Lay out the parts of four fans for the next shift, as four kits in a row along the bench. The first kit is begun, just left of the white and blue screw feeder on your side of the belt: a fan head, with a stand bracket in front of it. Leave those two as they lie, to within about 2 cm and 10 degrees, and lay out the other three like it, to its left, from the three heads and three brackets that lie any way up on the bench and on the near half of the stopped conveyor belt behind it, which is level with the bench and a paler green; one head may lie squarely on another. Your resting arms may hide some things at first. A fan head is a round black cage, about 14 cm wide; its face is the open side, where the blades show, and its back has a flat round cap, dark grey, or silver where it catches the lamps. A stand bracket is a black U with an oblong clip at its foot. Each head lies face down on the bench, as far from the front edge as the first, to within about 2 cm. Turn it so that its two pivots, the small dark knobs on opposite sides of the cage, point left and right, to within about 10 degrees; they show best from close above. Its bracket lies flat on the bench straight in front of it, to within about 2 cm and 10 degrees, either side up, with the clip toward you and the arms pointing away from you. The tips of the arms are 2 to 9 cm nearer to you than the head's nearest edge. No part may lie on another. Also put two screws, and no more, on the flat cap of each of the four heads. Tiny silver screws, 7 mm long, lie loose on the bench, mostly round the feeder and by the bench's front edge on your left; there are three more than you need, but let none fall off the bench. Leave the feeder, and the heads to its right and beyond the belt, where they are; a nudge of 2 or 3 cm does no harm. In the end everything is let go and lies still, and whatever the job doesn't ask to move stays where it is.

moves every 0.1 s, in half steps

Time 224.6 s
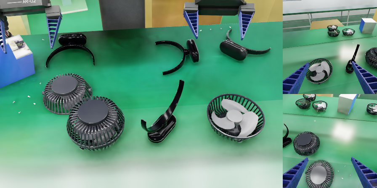C548 R432603377514561422402498481104e419596481 L544599382491525404400501509103e549595513

R496512506504506498460 L490500498502496504460
R492522512508512498460 L480498496506492508460
R486552530518524494460e490500512 L452496489512482518460
R479574542526536492460e490500514 L434494485514472526462e451512453
R469596556530548494464 L420508483512466532475e485508446
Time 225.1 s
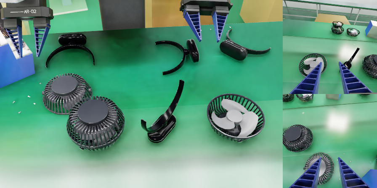C548 R428612382502569428400503500041e418596482 L538600381503533406401488493042e538597508

R471604560530556494480 L422530483514462532490
R473610564526558496494e526504524 L428562485512458534500
R471608562522560498500e514502520 L438576487506456532500e497502432
R483564538514532502500e512500510 L462554495506476514500e517500452
R502520512506504500500e506500502 L482516498e524500472
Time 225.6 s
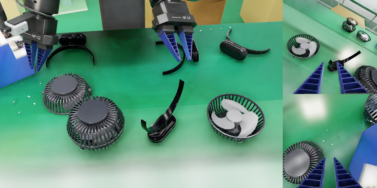C548 R421636396474582449412501547022e426597488 L525612377526544414417465457032e537598492

Re500500502 L496500500e528498484
Re500500502 L496502500e528498486
R492540518502520502500 L480538496498480512500
R492540518502520502500e506500508 L480538498498480510500e474498482
R504522512e492500502 L484522502e516498476
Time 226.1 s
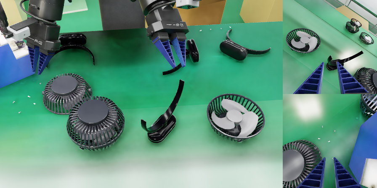C548 R420641398469582453416500554022e428597489 L522617377532545416423461450032e537597488

Re494500496 Le530496476
Re500500498 Le526496480
Re500500498 Le528496478
R490540516504518502500 L484538498498478512500
R490540516504518502500e504500502 L486538498498478512500e476494470
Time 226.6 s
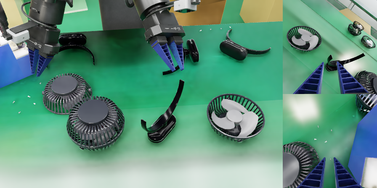C548 R418645399465583456420498560022e428597489 L520620377536545418429456445032e538597483

R500518510e496500500 L492522502502494502500e514494468
R496522504502504502500 L496526494496480506500
R498520504e492500502 L490526496496482506500e486492466
R502510504e490500502 L498514500e516492468
Re494500502 L510498498e530494474
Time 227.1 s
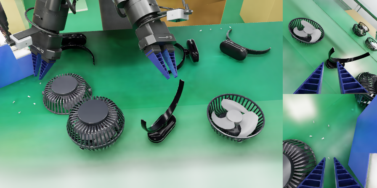C548 R418649401463583458422497562022e426597489 L518626376542546422436454439032e536595477

R498522504500504500500 L494526496496482508500
R496522504e492500502 L496526496494482508500e484490468
R498516504e480500498 L500520498498488502500
R500504500e484500498 L510506498496492498500e510490470
R500504500 L502510498496490502500
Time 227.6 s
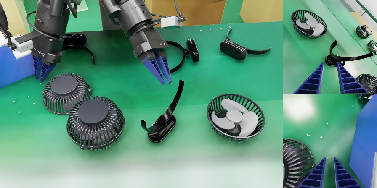C548 R417652401463583459423497564022e424597489 L515631376547547425445449434032e533593472

L510504496496492500500
Re488500498 L508500498
Re488500498 L512496498
L512496498
L512496498e512496486
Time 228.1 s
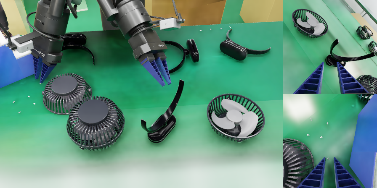C548 R417652401463583459423497564022e423597488 L515632376548546426447448433032e532593471

L512496498e512496486
L506496498
L504498500
L504498500
hold
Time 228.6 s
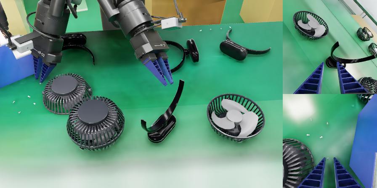C548 R417652401463583459423497564022e423597488 L516631376549545426447448433032e534592470

hold
hold
hold
R504506500
R508510500
R508512500e472496492
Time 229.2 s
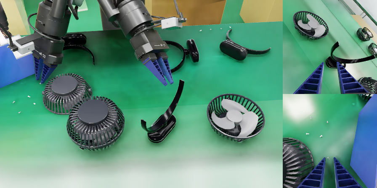C548 R418653401462583459423496564022e423597488 L516631376549545426447448433032e534592469

R506512500e462496487
R498508500
R502510502
R502510502e478496492
R502508504e478496492
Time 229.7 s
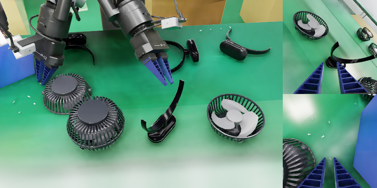C548 R418654400462582458423498564021e416596485 L516631376549545426447448433032e534592469

R500508508
R500508508
R502508508
R502508508
R500508508
R500508508
R502508508
R502508508
R500508508
R500508508
R502508508
R500506508 L502504494
R500504506 L504506488
R500500506 L510512478
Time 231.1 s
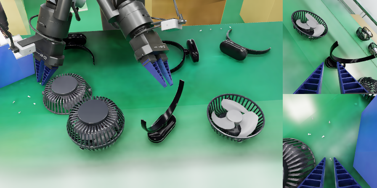C548 R419654400462583458423497564021e415595485 L516632374548545425446448434032e534592468

R500496504e472494486 L518516470502500500500e521482460
R500500504e468492486 L524518466e527480456
R500502502 L522512464
L514514474
L516512480
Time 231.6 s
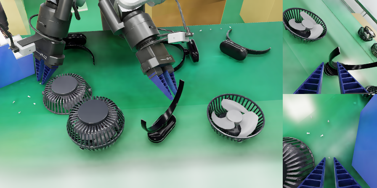C548 R418654401462583459423497564021e411594483 L520636367548546425446448434032e537588461

R500502500500500500479 L512506486e512486478
R500502502500500500479e484494494 L510502492e516486476
R500500502500500500492e480494492 L502498496498502498468
L500500498500502498468
L500500500500500498483
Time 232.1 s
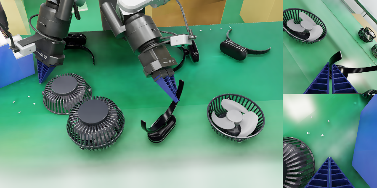C548 R418654401462583458423497563003e410594482 L522636365548546425446448434007e539587458

L500502500500500500494
L500502500500500500494e506496494
L500502500500500500494
hold
hold
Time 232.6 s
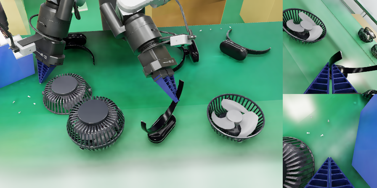C548 R418654401462583459423497564003e409594481 L521636365549545425446448434007e539586457

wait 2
R500490500 L500490502
R500478500 L500480502
R516458484502492498498 L504462504504502504494
R530444472504488494498 L508446506506502506494
R557442451506478490498 L522456516516506516494e566488495
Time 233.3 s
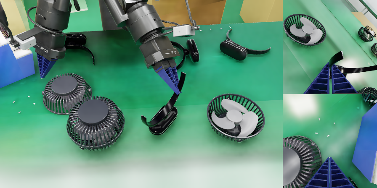C548 R422647400466585460420496560003e409593478 L522631367547549427445451432006e543586457

R579448439512468486498 L530476532528510526494e586488507
R583462437510468484498 L543496545536514532494
R573476441506472486498 L541516555541520539494
R549496461504480492498e501480452 L529518564544518533494
R528506472502488494498e490484466 L509512568546518529495
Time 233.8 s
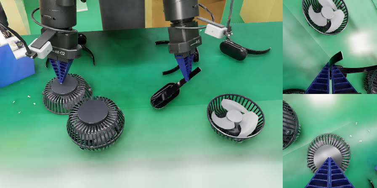C548 R441641387488592462407502536003e413589461 L529635385514586451444466424007e566582462

R508508486 L475510578552520527494
R502504494 L459512587554520521494
R500502498498500502514 L441512591556522521494
R498502498498500502511 L439512593556522521493
R500500498500500500507e484490490 L439510589554522523493
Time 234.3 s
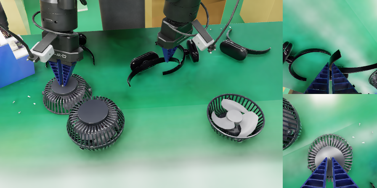C548 R442642386488592462406502535014e412588459 L516640411489599502431494427007e564580457

Re482490488 L441510585552522525494e482484468
R498500496 L443512583550520527494e484482470
R500500496 L449518585548520525494
L455522569540516523494
L467526552530512518494
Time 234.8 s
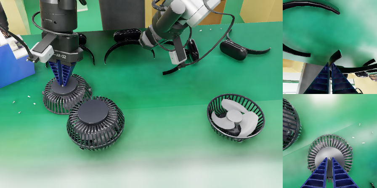C548 R442642386488592462406502534014e411587458 L501645432470584545419503441007e557579452

L484524528516506508494e490490484
Re484490492 L494518512506502502494e504484484
Re486490492 L506510498
hold
L500498496
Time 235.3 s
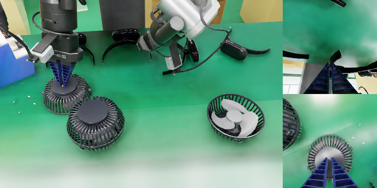C548 R442642385488592462406502534014e409586457 L500648435469581550418504443007e556578450

hold
hold
hold
hold
hold
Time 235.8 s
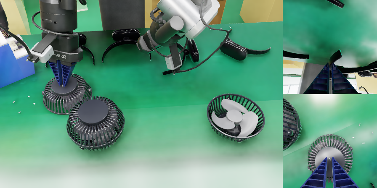C548 R442642386488592462406502534014e409586457 L500648435469581550418504443007e556578450

hold
R498492500 L498502502500498500494
R498484500500502500500 L496506504
R482478500500514500500 L496512506500494500494
R468478500502524498500 L492518508500494500494e510496500
R448492499502538498508 L494518508e508492496
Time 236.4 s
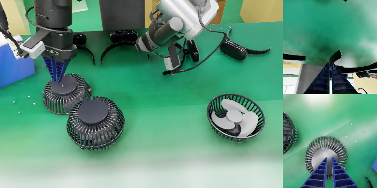C548 R436638386484592465412502547015e408585456 L498650436467581549420503440007e557578451

R432506501502550498508e486494496 L502518502500498498494
R424526507504556500500e488496500 L502512500
R420534505502558502500 L500508500
R434542505500554502500 L500506502502500500516
R442548505498548504500 L500504500502500500516
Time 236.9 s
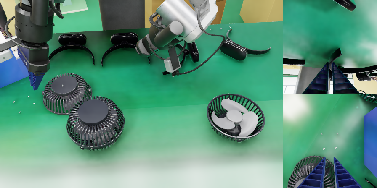C548 R420644386470592476442502581021e408585456 L498652436467581549420504440010e557578451

R460544505498534504500 L500502500500500500511e506490492
R474538506500522502500 Le508490492
R488524504500510500500 L506502498
R496512502
R500506500
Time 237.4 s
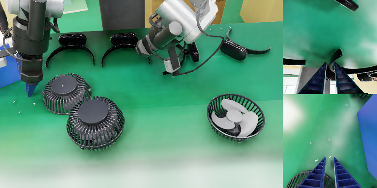C548 R413652387465592481457502590021e409586457 L498653436468581549420504440021e557576450

hold
hold
hold
hold
hold
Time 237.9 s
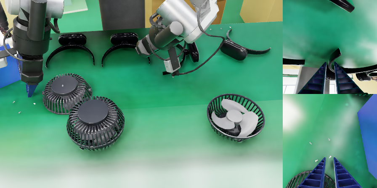C548 R413652387465592481457502590021e410586457 L498652436467581549420504440021e558576449

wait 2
L500492502
R500504500 L500482502
R500508502 L502460502
R500510502 L504442500496502500500
R500508502 L524436492486510496500
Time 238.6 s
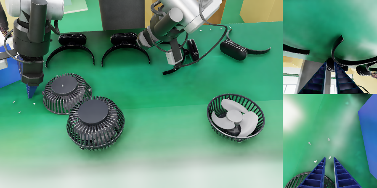C548 R413654387465592481457502590021e410587458 L500644437469582548420505441021e563573450

R500506502 L544436491478518494500e560454491
L572448487466528490540e570442493
L596466493460540481540
R500500500500500500479 L604484495462544477540
R500500502500500500479e490494494 L606494493464544476526
